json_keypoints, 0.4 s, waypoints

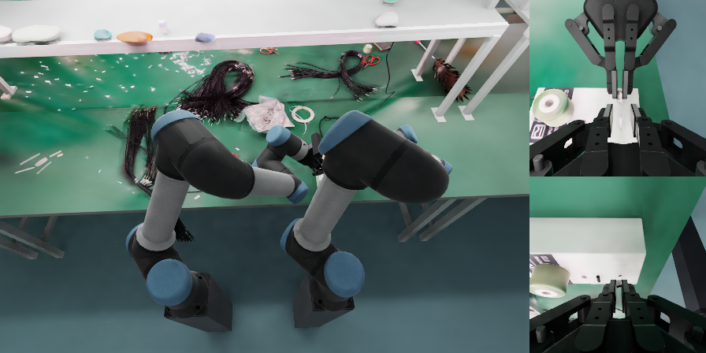R 436 -333 103, 3 71 -71, -100 4 -1, 7. L 436 -282 114, -2 -70 -71, -100 3 0, 21. Camera -182 -23 1049, 53 -1 -85, -4 -100 -1
{"right": {"points": [432.7, -418.3, 188.2, 449.8, -333.9, 103.6, 423.1, -332.9, 103.4]}, "left": {"points": [438.6, -197.6, 199.3, 415.2, -281.3, 113.9, 456.5, -282.4, 113.7]}}

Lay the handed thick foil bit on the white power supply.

{"right": {"points": [431.1, -417.6, 180.4, 444.4, -332.6, 96.1, 424.4, -331.9, 96.1]}, "left": {"points": [438.7, -195.2, 202.8, 415.3, -279.1, 117.7, 456.7, -280.3, 117.5]}}
